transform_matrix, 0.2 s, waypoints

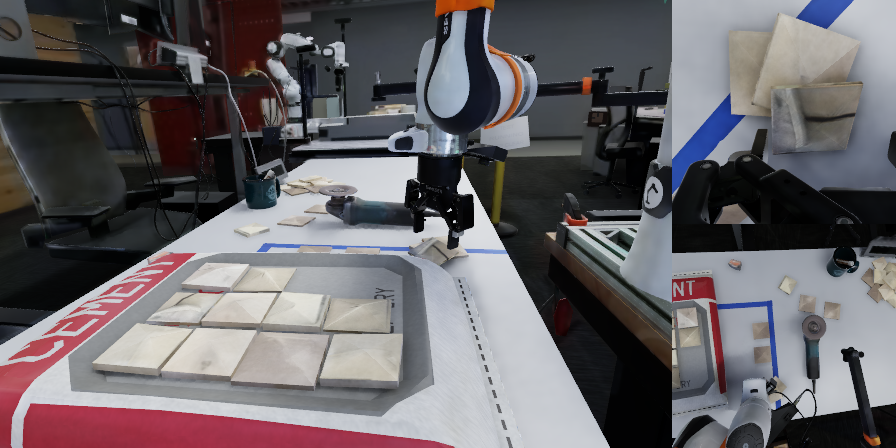R 287 -211 46, 3 -6 -100, -67 74 -7, 88. Camera 307 488 310, 22 -92 -31, -97 -22 -6
matrix: -0.745 -0.666 0.033 0.287 -0.666 0.743 -0.062 -0.211 0.017 -0.068 -0.998 0.046; gripper: 0.088

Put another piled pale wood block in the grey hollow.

matrix: -0.740 -0.671 0.043 0.292 -0.672 0.737 -0.072 -0.217 0.017 -0.082 -0.996 0.016
